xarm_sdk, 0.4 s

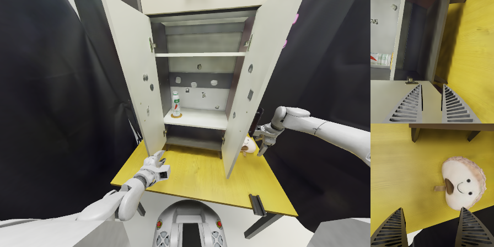R 430 -502 191, 26 -9 -96, 91 -30 27, 117. L 310 161 251, 89 -15 -44, -45 -10 -89, 41. Base. Camera -110 27 754, 84 0 -54, 0 -100 -1
right.set_servo_cartesian([430.4, -501.7, 190.9, 164.1, 0.0, 71.9])
right.set_gripper_position(830)
left.set_servo_cartesian([310.3, 160.9, 250.7, -116.3, -9.0, -95.5])
left.set_gripper_position(292)
base.move(0.0, 0.0, 0.0)

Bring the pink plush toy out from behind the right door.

right.set_servo_cartesian([430.6, -501.7, 191.1, 164.1, 0.1, 72.0])
right.set_gripper_position(845)
left.set_servo_cartesian([310.3, 161.0, 250.8, -116.3, -9.1, -95.5])
left.set_gripper_position(295)
base.move(9.6, -17.3, 1.8)
